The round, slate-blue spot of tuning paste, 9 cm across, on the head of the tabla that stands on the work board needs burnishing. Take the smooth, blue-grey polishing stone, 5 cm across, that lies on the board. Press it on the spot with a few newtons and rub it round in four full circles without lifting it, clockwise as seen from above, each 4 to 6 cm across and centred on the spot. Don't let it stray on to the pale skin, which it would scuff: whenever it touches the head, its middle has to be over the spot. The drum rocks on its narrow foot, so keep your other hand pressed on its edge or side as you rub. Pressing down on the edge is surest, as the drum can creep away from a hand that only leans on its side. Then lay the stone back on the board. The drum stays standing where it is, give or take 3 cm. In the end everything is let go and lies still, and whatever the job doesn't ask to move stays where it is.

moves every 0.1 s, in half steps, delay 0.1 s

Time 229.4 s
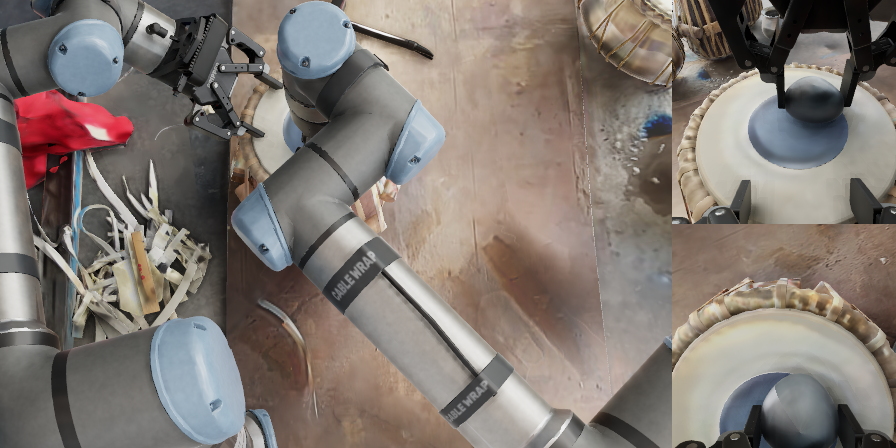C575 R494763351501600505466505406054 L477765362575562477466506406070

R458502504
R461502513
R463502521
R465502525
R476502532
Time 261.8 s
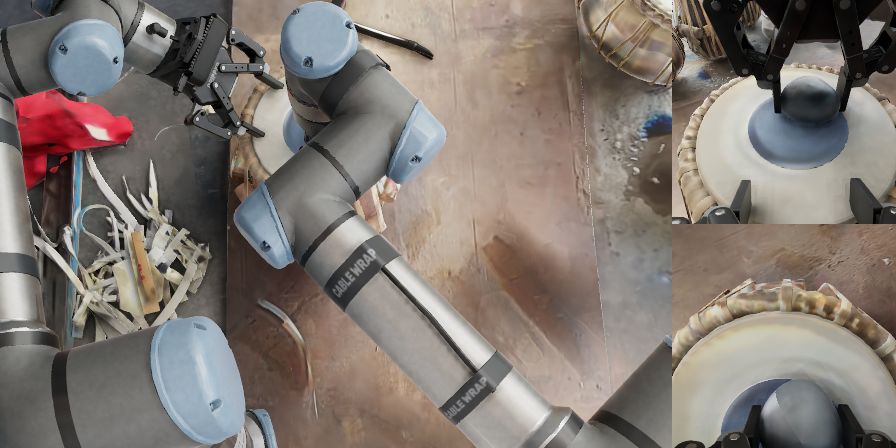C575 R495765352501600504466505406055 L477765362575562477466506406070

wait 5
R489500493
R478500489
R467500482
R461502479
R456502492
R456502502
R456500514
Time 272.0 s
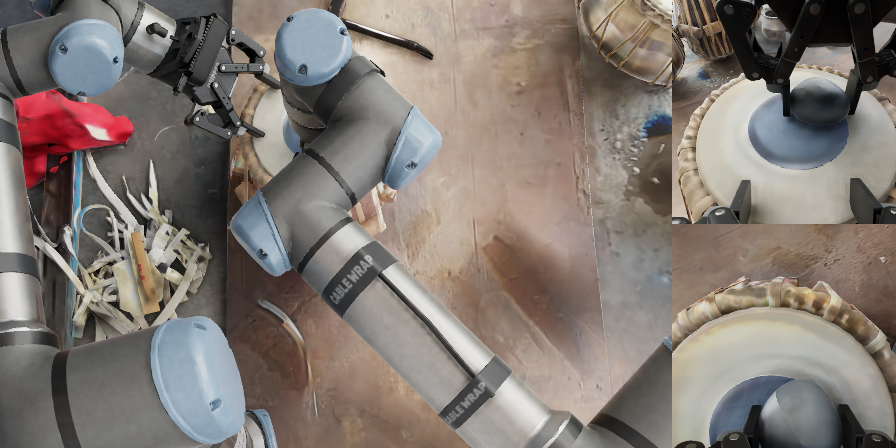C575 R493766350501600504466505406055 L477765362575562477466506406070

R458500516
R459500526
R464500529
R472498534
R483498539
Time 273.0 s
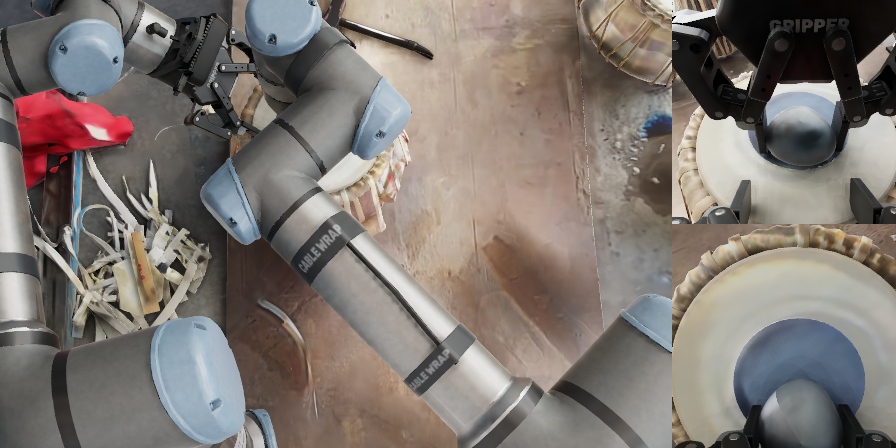C575 R486766358501600504466505406055 L477765362575562477466506406070

R528496530
R535498519
R538498509
R540500500
R540498496
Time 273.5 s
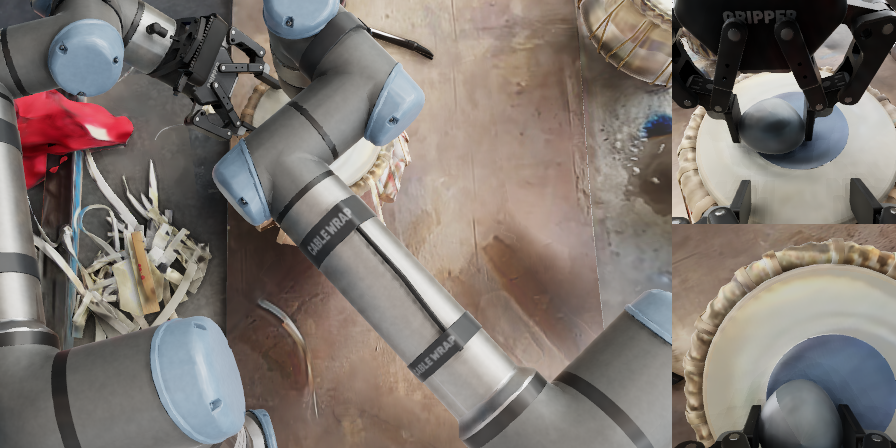C575 R490765362501600504466504406055 L477765362575562477466506406070

R538498485
R533500477
R530500468
R526500466
R515500462
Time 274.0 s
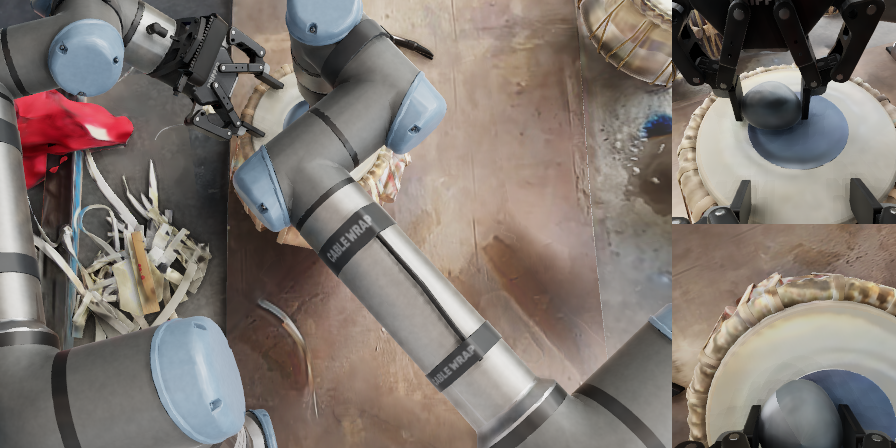C575 R496765360501600504466504406055 L477765362575562477466506406070

R504500457
R496500454
R490500455
R478500461
R469500466
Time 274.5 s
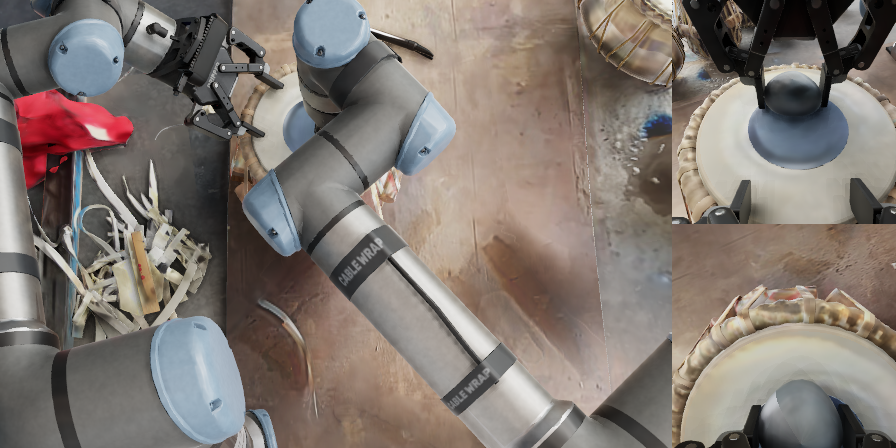C575 R498766355502600504466505406055 L477765362575562477466506406070

R462500471
R460500475
R458500486
R455500496
R452500505
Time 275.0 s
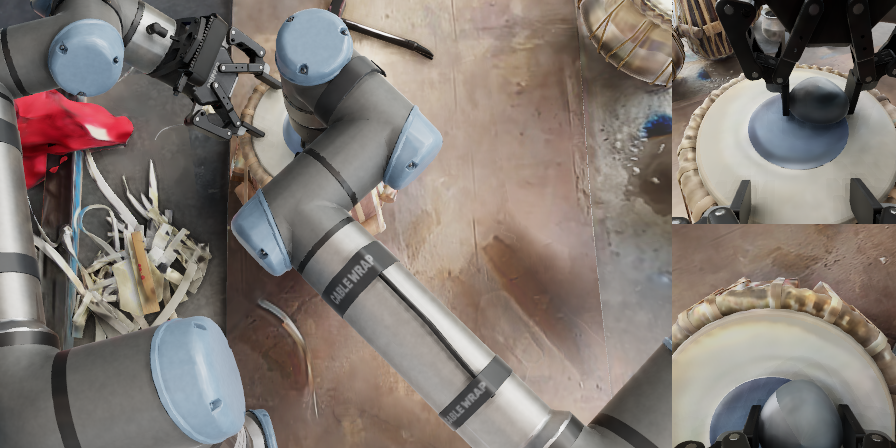C575 R493766350502600504466505406055 L477765362575562477466506406070

R453500511
R458500520
R466498529
R471498536
R475498538
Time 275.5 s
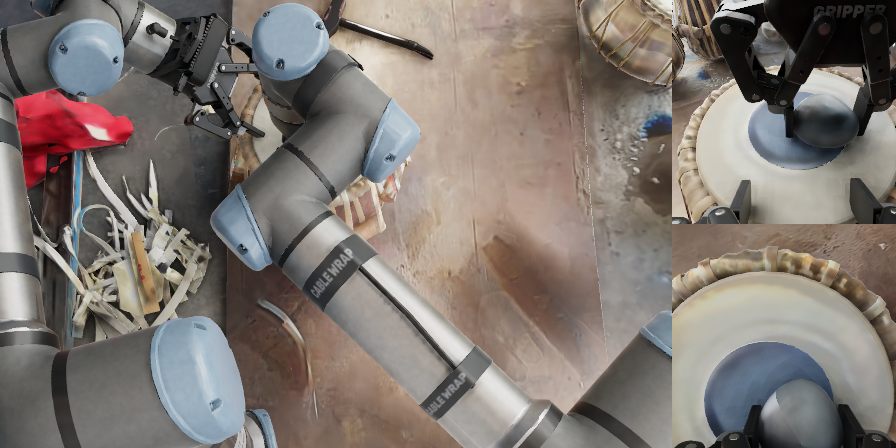C575 R488766352501600504466505406055 L477765362575562477466506406070

R487498540
R498498541
R508496541
R512496541
R510496531
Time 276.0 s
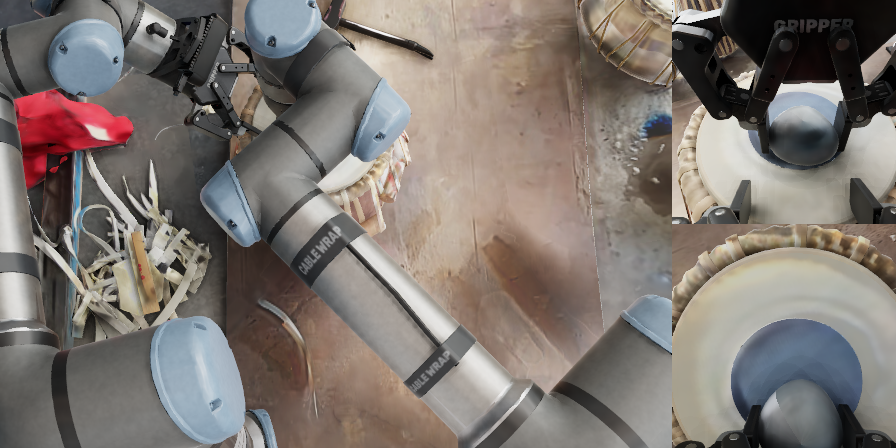C575 R486766358501600504466505406055 L477765362575562477466506406070

R515498522
R518498516
R522498511
R523498509
R523498507
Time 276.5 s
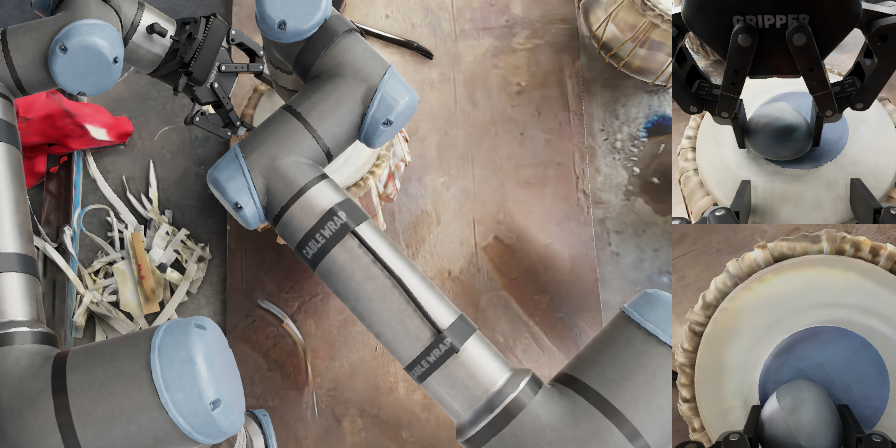C575 R489766362501600504466505406055 L477765362575562477466506406070

R521496505
R519496505
R516498502
R516498498
R514498496
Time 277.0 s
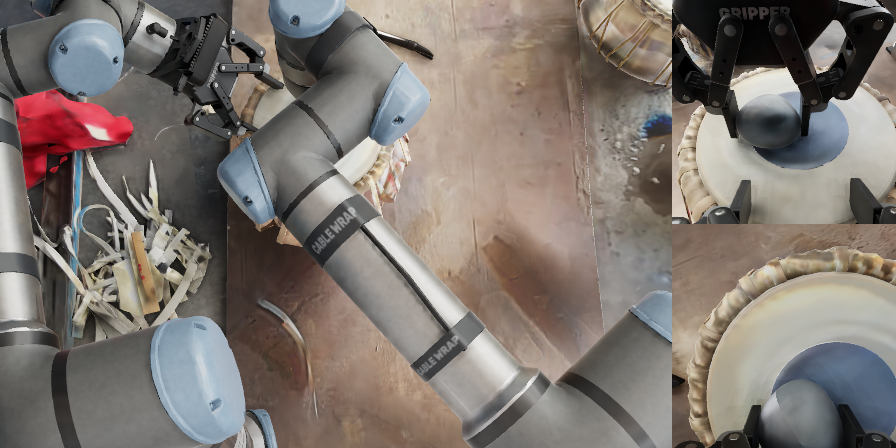C575 R492765363501600504466504406055 L477765362575562477466506406070

R513498494
R511498492
R509498493
R509498493
R507498493
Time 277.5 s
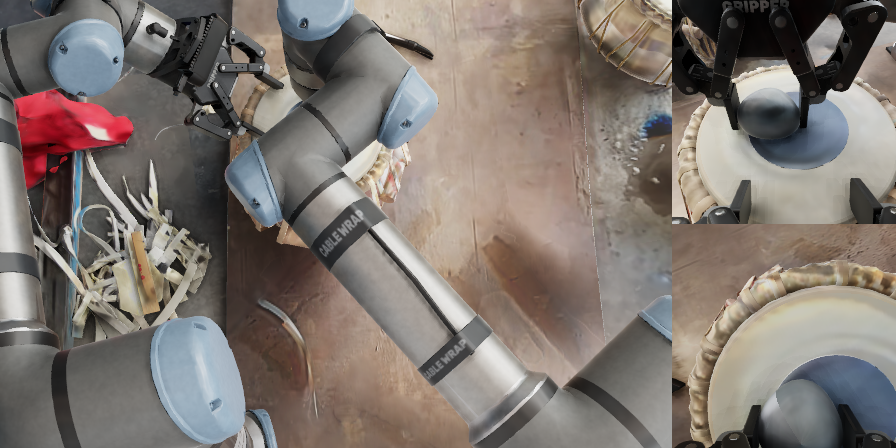C575 R494765362501600504466504406055 L477765362575562477466506406070

R507498495
R505498495
R505498495
R505498495
R505498495
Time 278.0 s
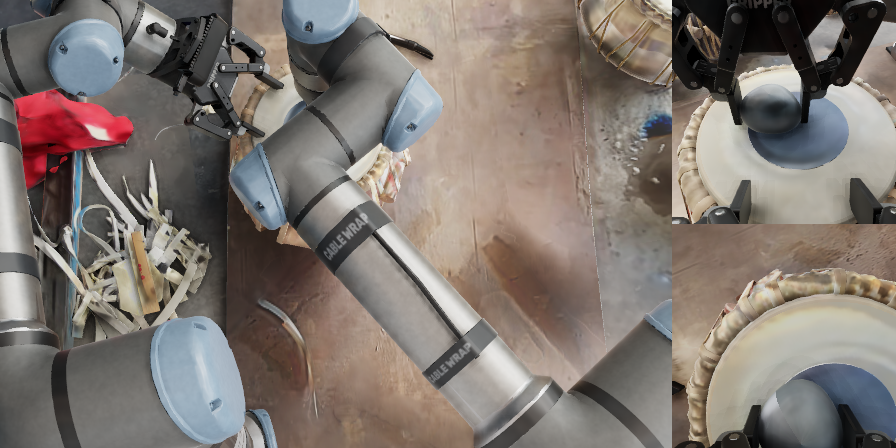C575 R495766361501600504466504406055 L477765362575562477466506406070

R505498495
R507498495
R507498495
R507498495
R503498495
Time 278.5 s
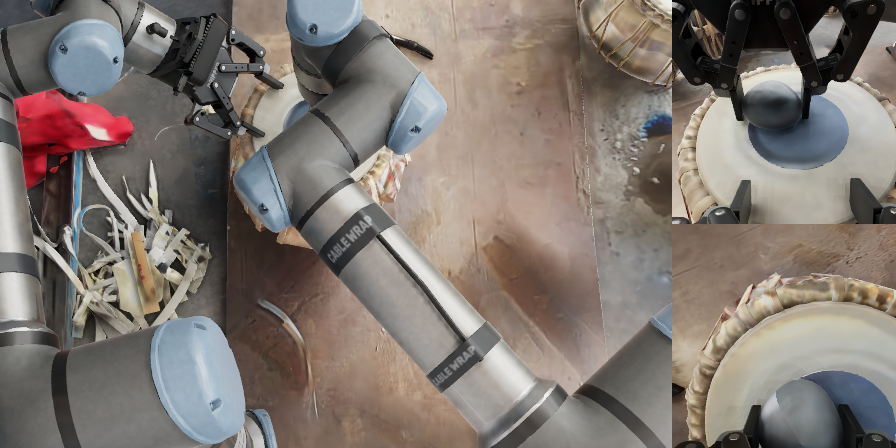C575 R496766360501600504466504406055 L477765362575562477466506406070

hold
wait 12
R500484500
R500470500
R522450485 L498488500
R542436470 L498472500
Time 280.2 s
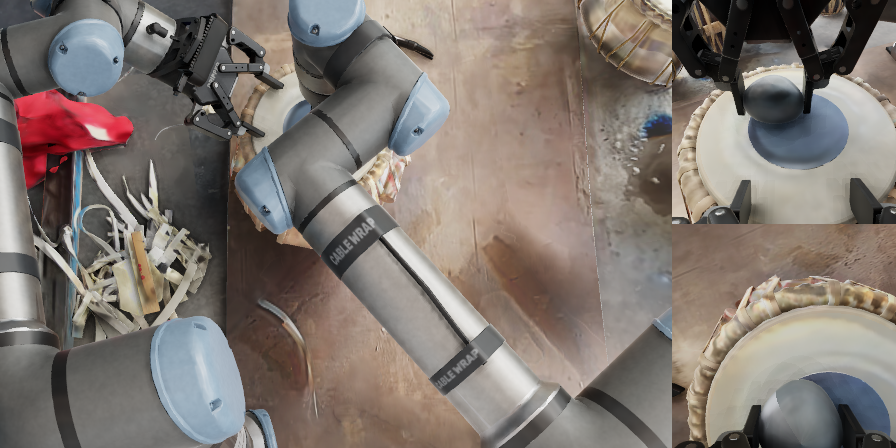C575 R497764360501600504466504406055 L477765362575562477466506406070

R586442438 L488446504
R623450410 L479420509
R654468386 L460408516
R672480371 L442404522
R677508366498500500490 L439416523
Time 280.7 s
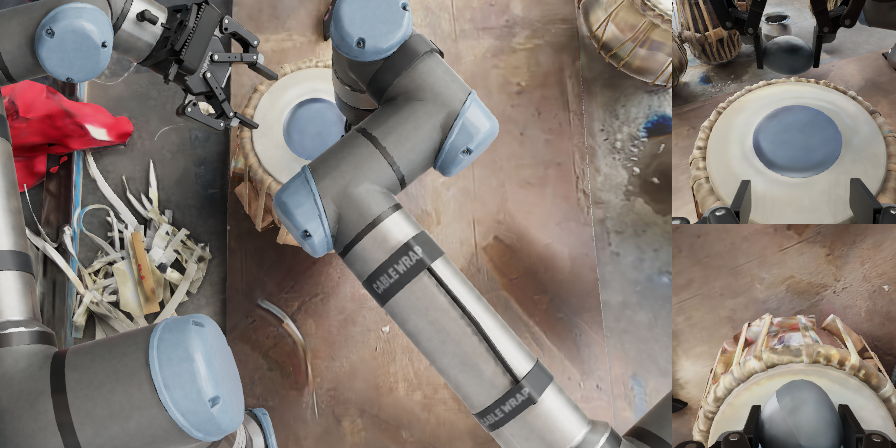C575 R507756352501600504466505406055 L475759362575562476466506406070

R679534366 L439428523
R669578376496500501490 L454450516
R656614386494500501490 L469468510
R634652403 L483482506
R614680418 L490490503
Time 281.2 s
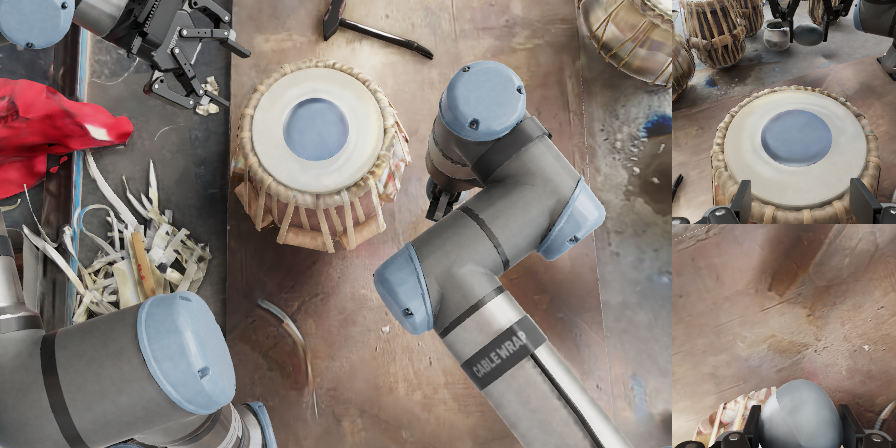C575 R536762331501600503466503406055 L467748365575562476466506406070

R594700434494500503490 L496494503
R579714447 L498496502
R570720454
R567724456
R559726462
